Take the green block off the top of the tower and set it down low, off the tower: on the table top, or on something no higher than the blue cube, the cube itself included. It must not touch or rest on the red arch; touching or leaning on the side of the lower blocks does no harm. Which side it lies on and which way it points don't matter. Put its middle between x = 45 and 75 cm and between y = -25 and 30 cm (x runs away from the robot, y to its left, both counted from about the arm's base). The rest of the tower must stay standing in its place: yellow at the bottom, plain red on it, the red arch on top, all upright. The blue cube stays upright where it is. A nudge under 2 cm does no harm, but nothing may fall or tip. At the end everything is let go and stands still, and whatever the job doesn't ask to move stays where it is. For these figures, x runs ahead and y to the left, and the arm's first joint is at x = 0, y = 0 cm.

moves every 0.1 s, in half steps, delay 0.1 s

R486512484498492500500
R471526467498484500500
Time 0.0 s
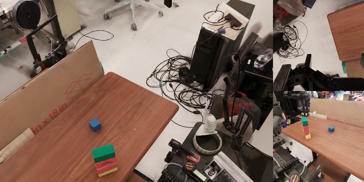C547 R530577401509598517421517442083e587505287

R456540449496474500500
R444548436496468500500
R442550430496464502500
R460534445498472504500
R462532445498472504500
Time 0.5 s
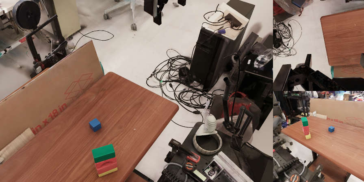C547 R521585393509598516430517431083e586505287

R460534441496470504500
R452542433496466504500
R462532445496472504500
R460534445496472506500
R458536443496470506500
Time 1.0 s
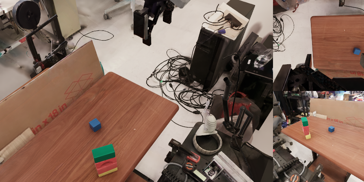C547 R514592384508599514442516420083e587505285

R452544435496466506500
R464532447498474504500
R462534445498472504500
R458538443496470504500
R452546437494466504500
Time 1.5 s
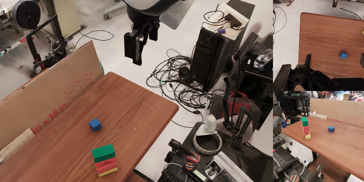C547 R506600375506599512455514412083e586505285

R461536451496474504500
R459540451496474504500
R455546451496470504500
R448554442494466504500
R459542455496474504500
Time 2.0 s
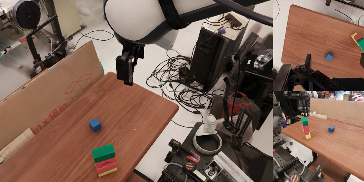C547 R499608366504599511471511405083e585505286

R457546455494474504500
R455548453494472504500
R450556446494468504500
R459544457496474504500
R459548455496472502500
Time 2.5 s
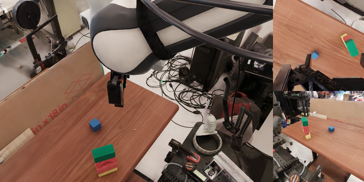C547 R492617357502600508487508401083e581505288

R457552455494470502500
R452562449494468504500
R459548461494474504500
R461554461494474502500
R461560461494472502500
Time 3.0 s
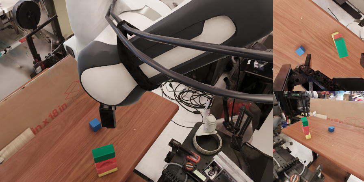C547 R485626349502600506503506400083e575506290

R457566457494470504500
R465554463494474504500
R471552469494476504500
R475546477496478504500
R479542481496480504500
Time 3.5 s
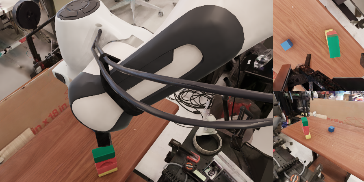C547 R480637343502600503518503402083e568508294

R481538481496484504500
R482532483496486504500
R484526486496488504500
R486520490498488504500
R486518492498490504500
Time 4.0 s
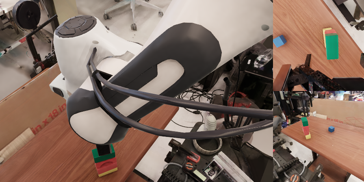C547 R478644341502600502526501403083e563509296

R488518492498490504500
R488518492498490504500
R488516492498492504500
R488510494498494504500
R490504494498494504500
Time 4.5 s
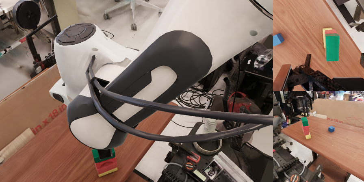C547 R478647341503600501529501404083e561510297

R490500494498496504500
R488498494498496504500
R488498494498496504500
R490498496
R494498498
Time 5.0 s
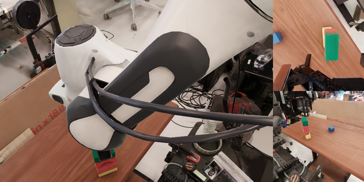C547 R477647340502600501531500405083e560510297

hold
hold
hold
R502520502
R506536504
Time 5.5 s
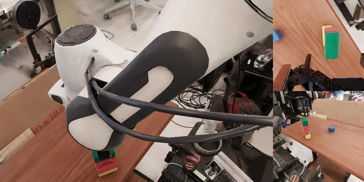C547 R477647340501600500532500405083e560510297

R508546504500498500500
R510544504
R512540504
R512532504
R512528506
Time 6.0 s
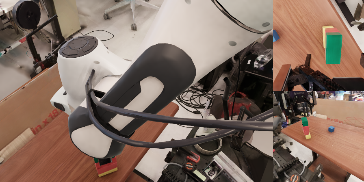C547 R476654340501600500533500406083e556512299

R512524506
R512520506
R512520504
R510520504
R510516504
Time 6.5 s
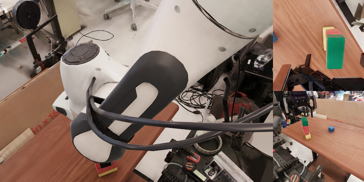C547 R476657340501600500533500405083e554513301

R512512504
R512508504502498500460
R510504506502498500460
R512504504502500500460
R512502504502500500460
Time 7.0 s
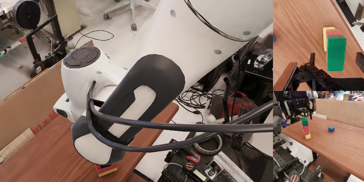C547 R476659340500600500533500406067e553514301

R512502504502500498460
R510500504500500498460
R506498504502500500460
R504498504502498500467
R504498502502498500470
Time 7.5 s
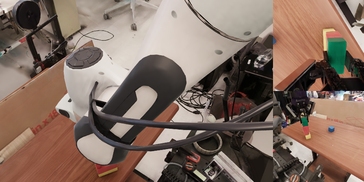C547 R477660340500600500533500406029e553514302

R504498502500500500470
R504498500500500500470
R504498500
hold
hold
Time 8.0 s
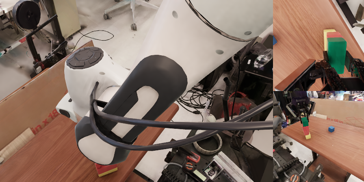C547 R478660340500600500533500406029e553514302

hold
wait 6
R500480504
R504460508
R521438531
R542422551
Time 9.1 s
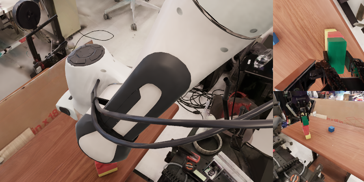C547 R478657341499600501534501406029e555513301

R556434568
R564454572
R556476560
R552506552496502496490
R549528549494502496490
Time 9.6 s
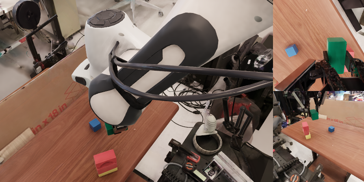C547 R487647356499600503533503406029e563510300

R541538543494500498490
R533558543
R523576543
R515582536
R507594530
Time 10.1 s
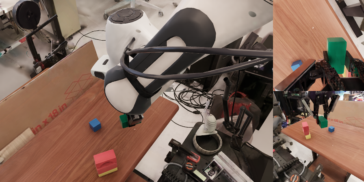C547 R497653365501600502534502406029e562511304

R503600526
R499596522
R493592520
R489582518
R484570516
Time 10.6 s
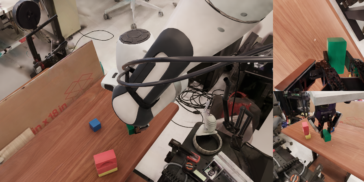C547 R501668368501600501534501406029e555516312

R482558513
R480550509
R480542507
R480538505
R482536505
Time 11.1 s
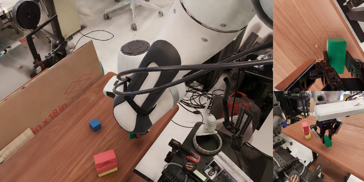C547 R501676369501600502534501406029e550521317

R482534505
R482536505
R482536503
R482532503
R482526503
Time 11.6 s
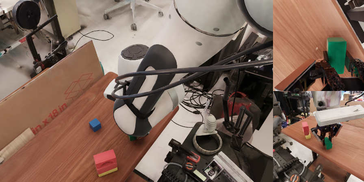C547 R501679369501600502534501406029e548522318

R480520503
R480518503
R482516501
R486516502
R492512502
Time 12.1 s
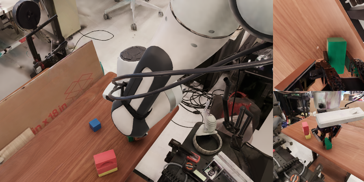C547 R499681370500600501534501406029e547524319

R496508502
hold
hold
hold
hold
R500504498500500498522
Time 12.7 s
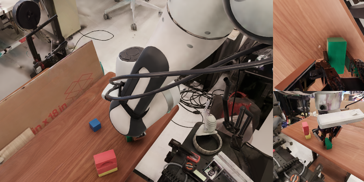C547 R498682370500600500533500406029e546525320

R500502498500500498522
R500502498500500498522
R500500498500500500516
R498496500502500500507
R498492500
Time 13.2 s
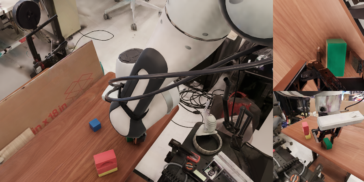C547 R499683370501600500533500406052e545526321

R498492500
R500492500
R504492502
R504492502
R506494502
R504494500
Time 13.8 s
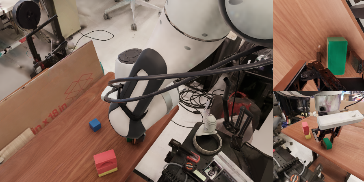C547 R498683370500600500534500406052e545525321

R504476498500502500532
R504460496500502498532
R506428494498502498530
R510402490498500498520
R512386488498500498511
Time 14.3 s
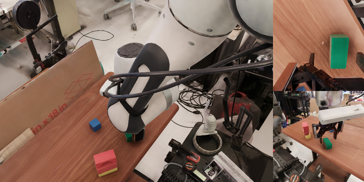C547 R497677371499600502533502406077e548523318

R516380486
R519400483
R519422483
R519456483
R518482487496502494500
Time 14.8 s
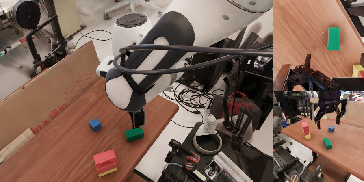C547 R496658371498600502534502406084e558514310

R516498488496502494500
R514504490498500494500
R512504492
R510504492
R508502494
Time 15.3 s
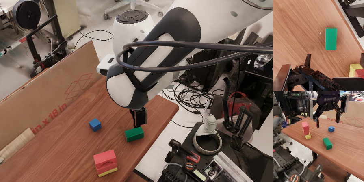C547 R498657370499600501534501406084e560513308

R504500498
R502500500
hold
hold
hold
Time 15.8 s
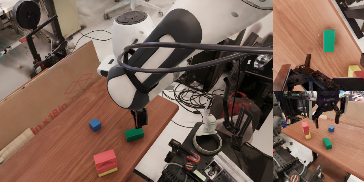C547 R499657370501600501534500406084e560513308

hold
hold
hold
hold
hold
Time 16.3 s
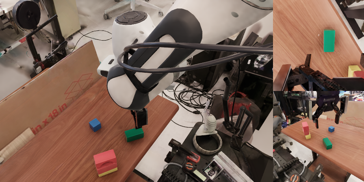C547 R499657370501600501534500406084e560513308

hold
hold
hold
hold
hold
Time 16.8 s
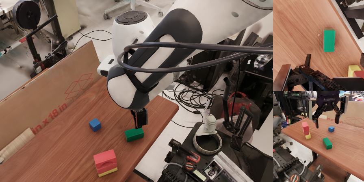C547 R499657370501600501534500406084e560513308

done
